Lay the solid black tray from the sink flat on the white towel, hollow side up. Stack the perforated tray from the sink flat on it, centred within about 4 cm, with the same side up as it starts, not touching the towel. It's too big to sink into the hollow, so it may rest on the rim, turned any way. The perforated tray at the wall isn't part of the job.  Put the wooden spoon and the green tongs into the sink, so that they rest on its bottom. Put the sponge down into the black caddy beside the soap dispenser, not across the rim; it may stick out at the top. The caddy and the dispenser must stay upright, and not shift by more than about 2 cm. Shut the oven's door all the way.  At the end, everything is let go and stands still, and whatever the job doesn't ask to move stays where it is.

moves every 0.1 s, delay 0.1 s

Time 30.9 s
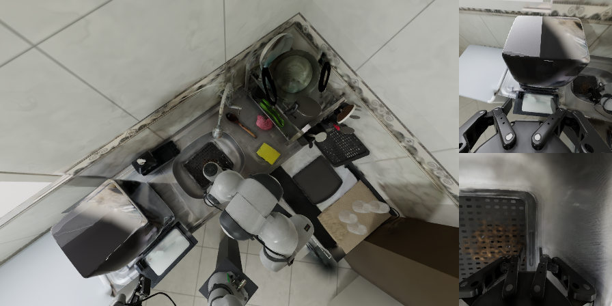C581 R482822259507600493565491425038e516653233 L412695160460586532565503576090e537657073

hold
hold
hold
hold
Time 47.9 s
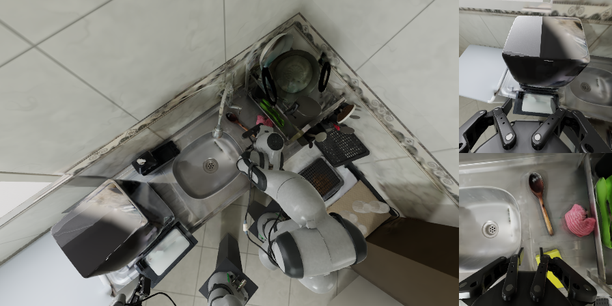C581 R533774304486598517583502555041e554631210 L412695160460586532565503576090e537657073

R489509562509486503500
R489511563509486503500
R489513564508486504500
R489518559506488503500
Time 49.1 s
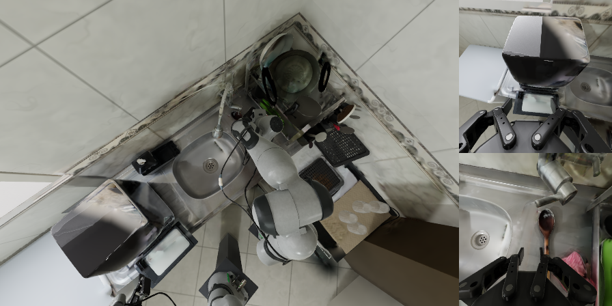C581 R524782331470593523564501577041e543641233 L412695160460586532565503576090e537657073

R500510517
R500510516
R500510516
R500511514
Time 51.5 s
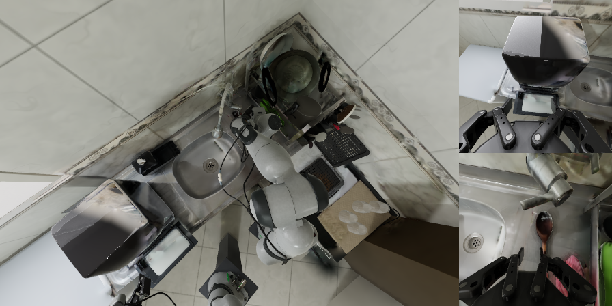C581 R524785335471592525565500576041e542644237 L412694160460586532565503576090e537657073

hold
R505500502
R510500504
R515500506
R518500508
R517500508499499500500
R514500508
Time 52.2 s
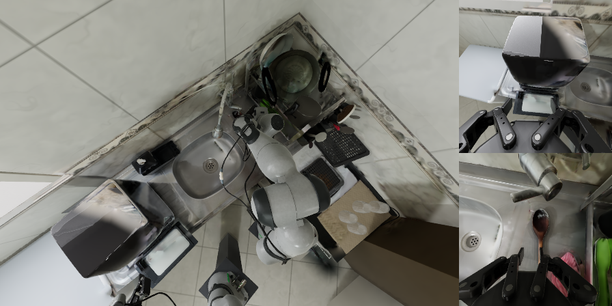C581 R528785336472593525566499575041e543644237 L412694160460586532565503576090e537657073

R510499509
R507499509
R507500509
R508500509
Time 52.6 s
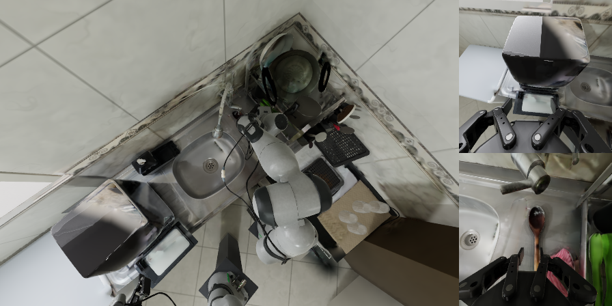C581 R531785337472592525566500575041e544644238 L412694160460586532565503576090e537657073

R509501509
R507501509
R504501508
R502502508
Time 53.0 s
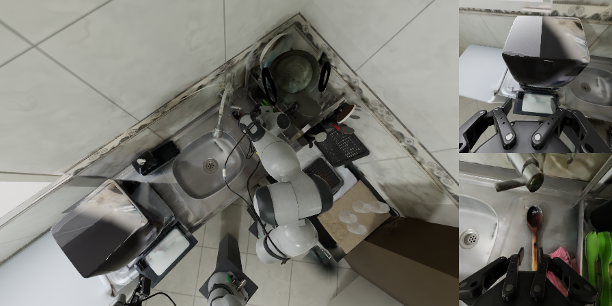C581 R533785337471592525566500575041e545644238 L412694160460586532565503576090e537657073

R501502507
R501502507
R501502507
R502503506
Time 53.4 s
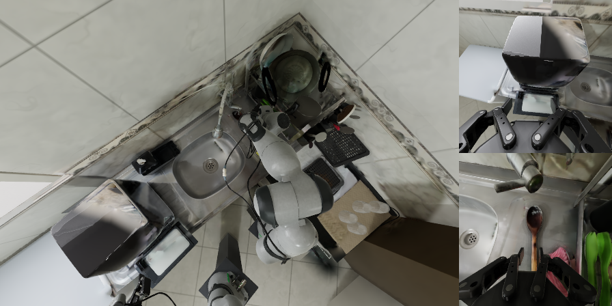C581 R533785338471592525566500576041e545644238 L412694160460586532565503576090e537657073

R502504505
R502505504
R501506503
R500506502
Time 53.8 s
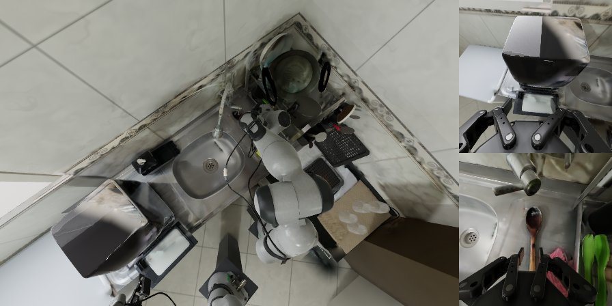C581 R533784339471592525564500577041e545645238 L412694160460586532565503576090e537657073

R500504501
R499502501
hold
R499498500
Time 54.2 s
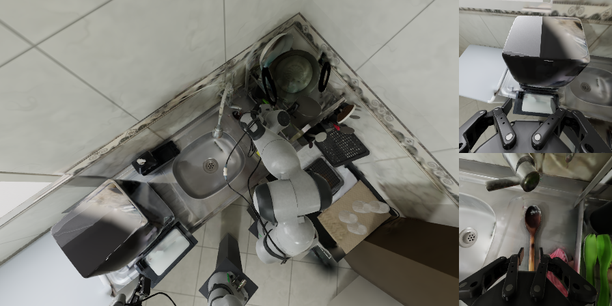C581 R533786339471593524564500577041e545646240 L412694160460586532565503576090e537657073

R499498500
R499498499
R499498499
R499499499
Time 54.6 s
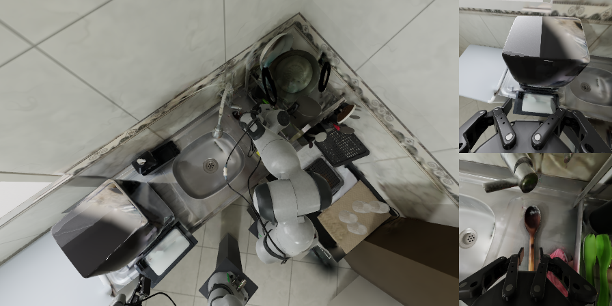C581 R533786339471593524565500576041e545646240 L412694160460586532565503576090e537657073

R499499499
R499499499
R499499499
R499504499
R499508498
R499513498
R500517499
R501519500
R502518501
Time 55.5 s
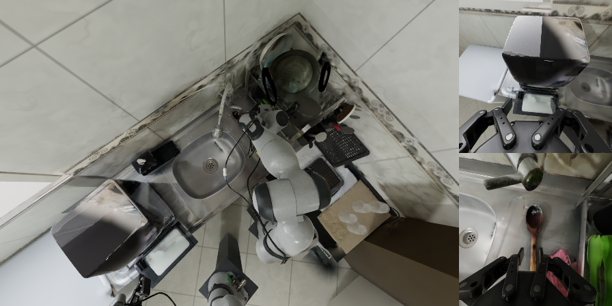C581 R532788339472593523565501576041e544646240 L412694160460586532565503576090e537657073

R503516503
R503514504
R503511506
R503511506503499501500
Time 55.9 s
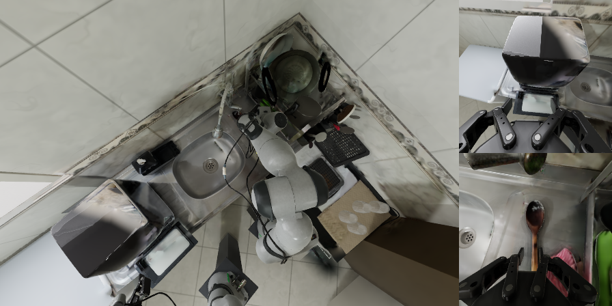C581 R532791337472593522565501576041e544648242 L412694160460586532565503576090e537657073

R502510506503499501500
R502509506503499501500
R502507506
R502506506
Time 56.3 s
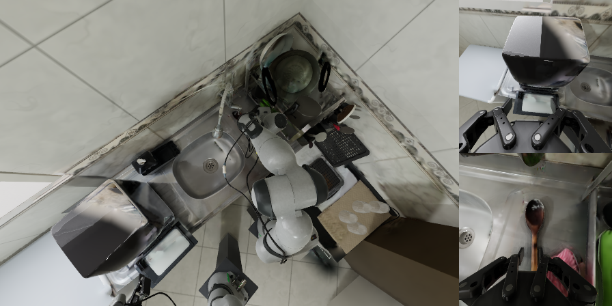C581 R532793337472593523565501576041e544649243 L412694160460586532565503576090e537657073

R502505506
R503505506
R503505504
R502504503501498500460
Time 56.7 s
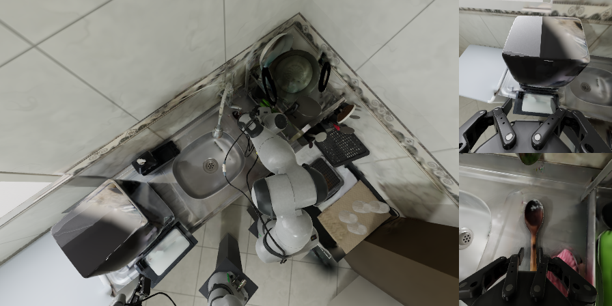C581 R532793338471593524566501576041e544649244 L412694160460586532565503576090e537657073

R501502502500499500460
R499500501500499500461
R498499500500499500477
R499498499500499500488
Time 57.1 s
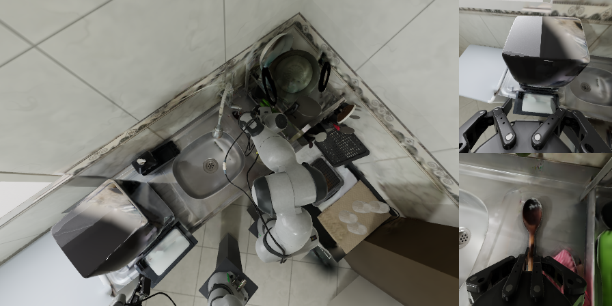C581 R533794339471593524565500576013e544650245 L412694160460586532565503576090e537657073

R499499498500500500488
R500499498500500500488
R500499499
R500499499
R500499498
R500499498
R500499498
R500499498
R500499498
R500499498
R500499498
R500499498
R500499498
R500499498
R500499498
R500499498
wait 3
R500492498
R501486497
R501477494
R501469491500501500490
